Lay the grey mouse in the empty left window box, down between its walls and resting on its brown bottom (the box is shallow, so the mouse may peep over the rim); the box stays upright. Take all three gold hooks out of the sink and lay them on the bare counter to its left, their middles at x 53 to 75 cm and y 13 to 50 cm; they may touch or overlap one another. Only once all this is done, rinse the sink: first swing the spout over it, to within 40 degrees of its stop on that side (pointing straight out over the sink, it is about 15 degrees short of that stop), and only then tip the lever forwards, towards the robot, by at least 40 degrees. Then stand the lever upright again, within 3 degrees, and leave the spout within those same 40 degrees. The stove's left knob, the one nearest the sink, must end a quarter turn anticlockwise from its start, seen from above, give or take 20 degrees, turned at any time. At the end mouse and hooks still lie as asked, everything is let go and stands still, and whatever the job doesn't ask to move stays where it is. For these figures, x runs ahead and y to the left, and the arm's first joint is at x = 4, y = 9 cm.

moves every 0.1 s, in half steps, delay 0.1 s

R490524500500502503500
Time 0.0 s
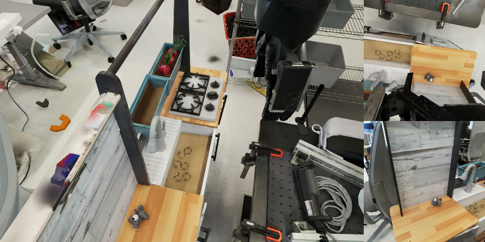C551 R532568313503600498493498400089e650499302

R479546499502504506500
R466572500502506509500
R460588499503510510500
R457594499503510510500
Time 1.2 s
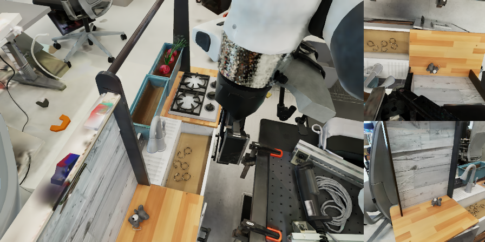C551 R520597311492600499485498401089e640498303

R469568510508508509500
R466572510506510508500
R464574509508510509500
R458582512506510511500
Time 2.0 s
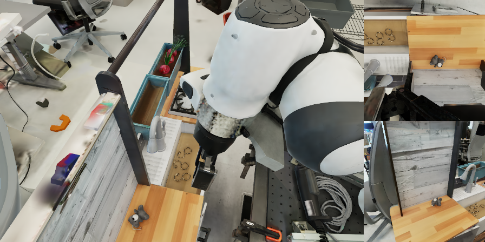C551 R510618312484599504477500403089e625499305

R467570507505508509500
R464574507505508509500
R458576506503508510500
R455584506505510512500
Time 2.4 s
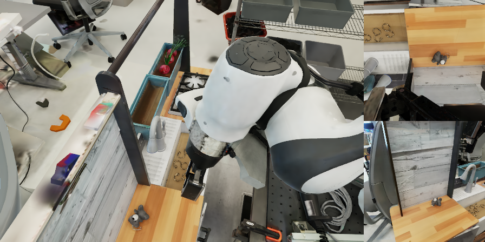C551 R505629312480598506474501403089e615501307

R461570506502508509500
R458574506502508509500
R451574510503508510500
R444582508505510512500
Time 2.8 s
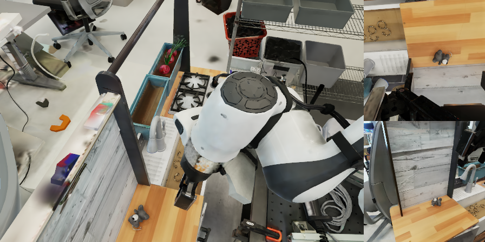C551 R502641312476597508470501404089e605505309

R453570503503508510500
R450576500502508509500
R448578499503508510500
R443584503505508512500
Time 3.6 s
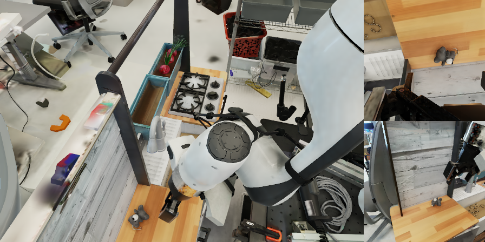C551 R492662312469594512463500407089e584518306

R446570501505504509500
R443574500505502509500
R439576501505502509500
R433580506505502509500
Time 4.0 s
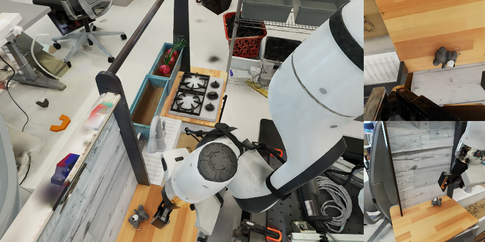C551 R486673312467593514460500408089e575528300

R431582505504502507500
R432576502502502506500
R437566503502502506500
R443552500501502507500
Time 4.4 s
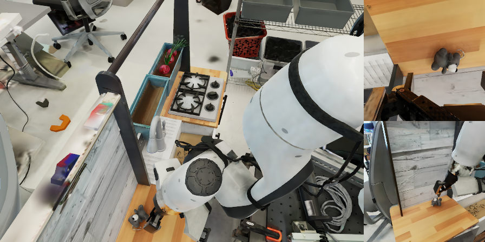C551 R481683312466593516460501408089e568538296

R452542498499502506500
R462528498499502506500
R467522498
R472518497
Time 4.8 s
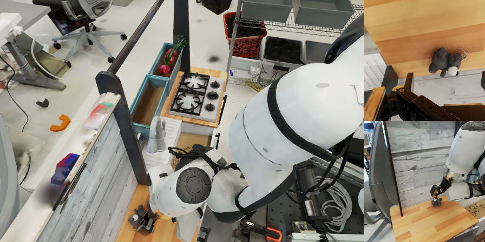C551 R475690313464592517460502408089e564546295

R472516497
R475518498
R475518498
R476520499
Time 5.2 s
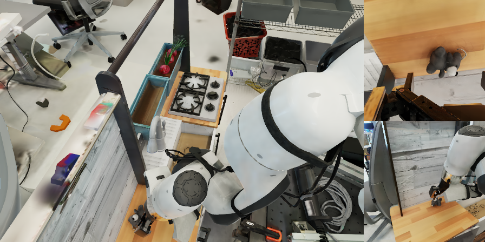C551 R473692312464592517460502408089e563548295

R479516499
R482512500
R484508503
R487504503
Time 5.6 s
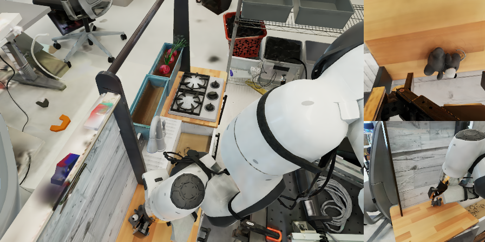C551 R472694312463591517460502408089e562551295

R487502503
R488502502
R491502502
R494502502
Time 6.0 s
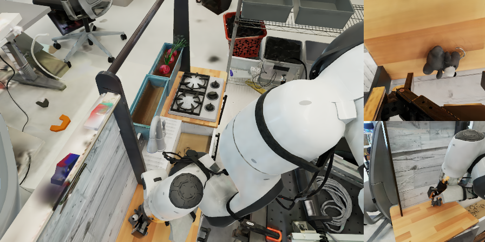C551 R471694312463591517460501409089e562551295

hold
hold
hold
hold
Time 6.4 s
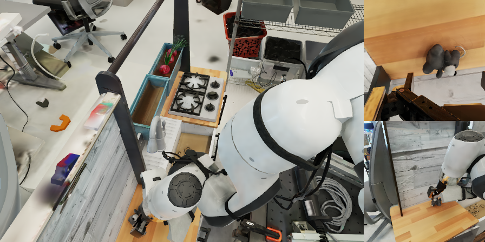C551 R470695312463591517459500409089e562552296

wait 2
R500508503505488496500
R498518504511474494500
R492530506515464493500
R488538507518458493500
R482550510515464493500
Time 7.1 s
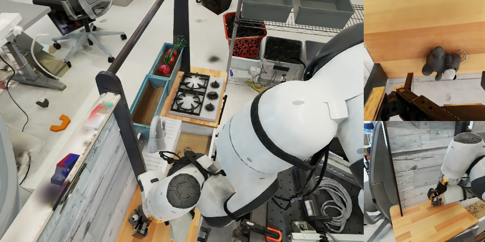C551 R470696312463592517466503406089e561553297

R476558512512472495500
R473558512507480496500
R473556512504488499500
R478540508503492500500
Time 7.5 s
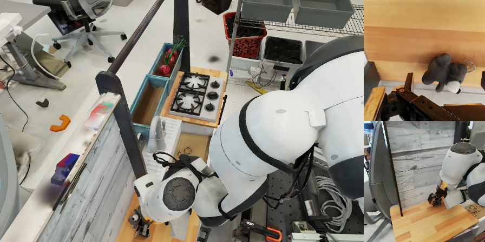C551 R468704314464592517480510403089e559560299

R483524504503494500500
R488510502503494500460
R492502499503494500460
R497498500503494500460
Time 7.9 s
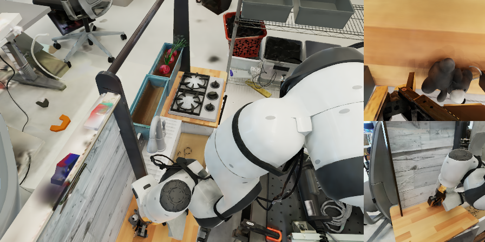C551 R466708314464592516481510402080e558565301

R498500501503494500460
R501500502503496500460
R503502503503498500460
R503502503500500500460
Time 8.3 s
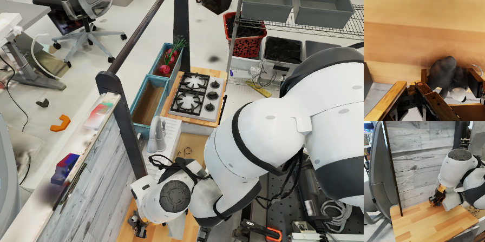C551 R465708314463592516483511402056e558565301

R501500504500500500460
R500500503500502500460
hold
hold
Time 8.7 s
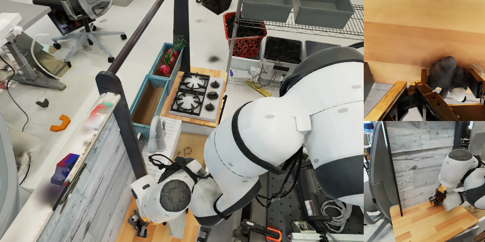C551 R465708315463592517484511402056e558565301

hold
hold
hold
hold
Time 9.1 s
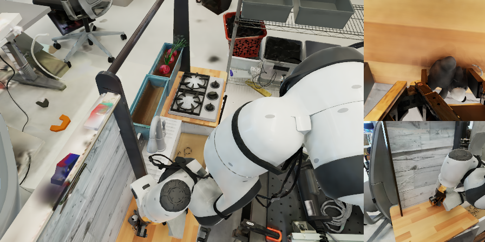C551 R465708315463592517483511402055e558565301

R503486497
R506470495
R511444494
R514418491
R519398492
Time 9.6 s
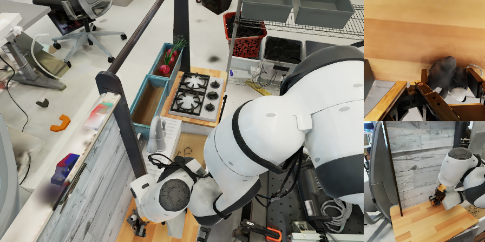C551 R464706315463591517483511402055e558564301

R526388491
R530412493
R535440492
R535468492
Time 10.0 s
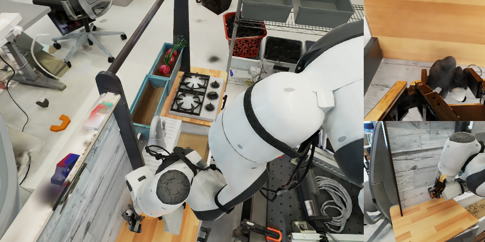C551 R463695315461591517482511402055e560555301

R532484492501496494490
R528490493499496496490
R522488492
R518486493
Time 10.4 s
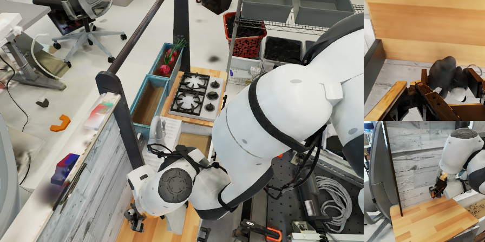C551 R465693314463591517482511402055e561552301

R512486495
R506490498
R502496499
hold
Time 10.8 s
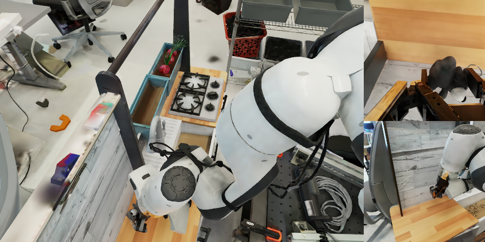C551 R467691314463592517483511402055e562549301

R497504500
R496504501
R494504499
R494504499
R494504499
R494504499
R494504499
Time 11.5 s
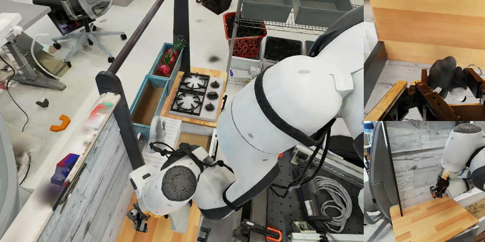C551 R468690313464592517484511402051e562549301

R494504499500500500460
R494504499500500500461
R496504501501500502468
R500500500500500500473
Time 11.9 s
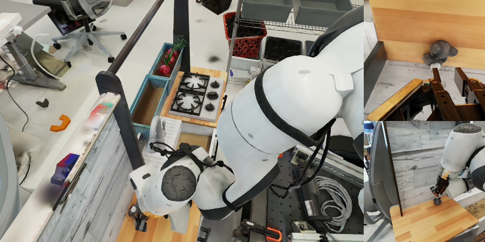C551 R468690313464592516483511402022e562549301

R500500500500500500484
R500500500500500500493
hold
hold
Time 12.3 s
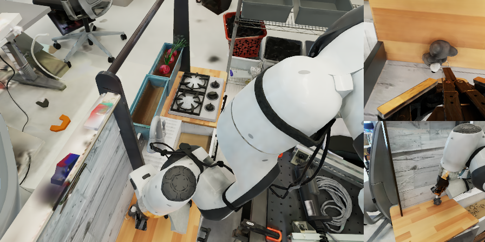C551 R468691313464592516483511402000e562549301

R500500500500500500540
R500500500500500500540
R500500500500500500540
R500500500500500500540
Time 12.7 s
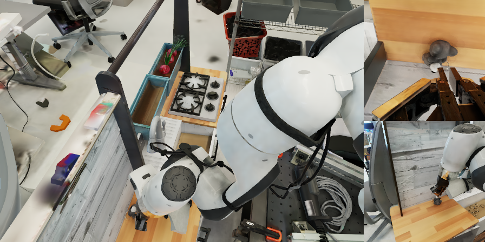C551 R468691313464592516483511402017e562549301

R500500500500500500540
R500500500500500500540
R500500500500500500540
R500500500500500500539
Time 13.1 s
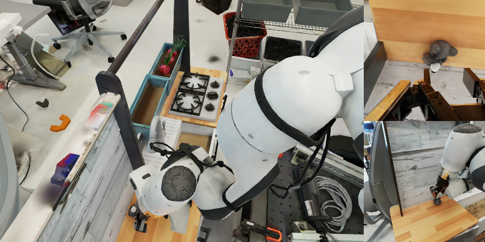C551 R468691313464592516483511402054e562549301

R500500500500500500530
R500500500500500500521
R500500500500500500511
hold
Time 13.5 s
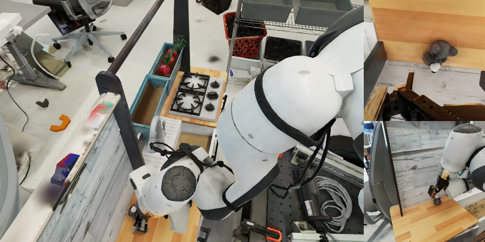C551 R468691313464592516483511402086e562549301

hold
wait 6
R501520502493502498500
R502542506485504497500
R499562508481506495500
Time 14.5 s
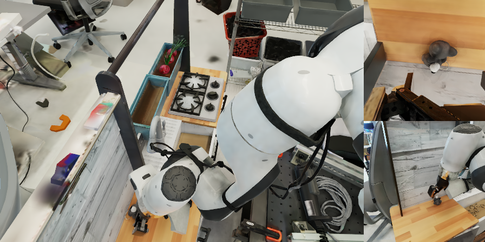C551 R468691313464592515483510402089e562550303

R496570514481506495500
R492558515485504497500
R485550510490502498500
R481540505
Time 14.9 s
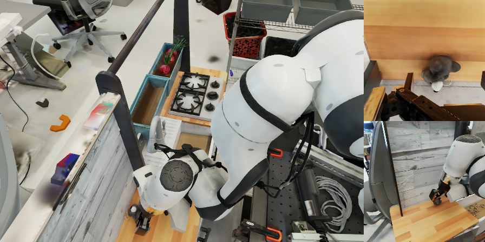C551 R469699314467594509481502402089e560555310

R480534501
R484528500
R486526502
R488524505
